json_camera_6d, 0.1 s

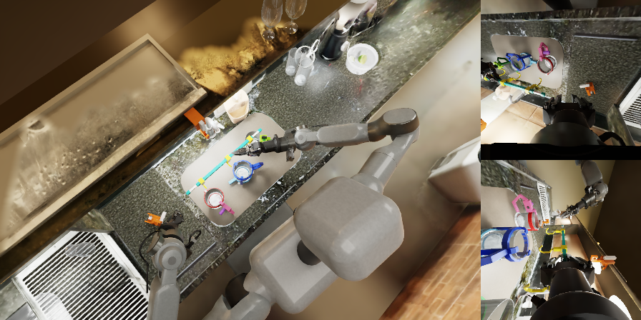R -27 -27 1118, -98 20 -7, 1 -30 -95, 12. L -253 207 1043, -15 -21 97, -65 75 6, 34. Camera 1272, 0 -29 -96
{"right": {"position": [-0.027, -0.027, 1.118], "rotation": [0.210, 0.934, -0.288, 0.010, -0.297, -0.955], "gripper": 0.012}, "left": {"position": [-0.253, 0.207, 1.043], "rotation": [0.741, 0.624, 0.249, -0.655, 0.753, 0.063], "gripper": 0.034}}

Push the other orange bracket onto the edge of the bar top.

{"right": {"position": [-0.027, -0.027, 1.118], "rotation": [0.211, 0.934, -0.288, 0.011, -0.297, -0.955], "gripper": 0.000}, "left": {"position": [-0.262, 0.227, 1.059], "rotation": [0.758, 0.605, 0.243, -0.635, 0.770, 0.067], "gripper": 0.034}}
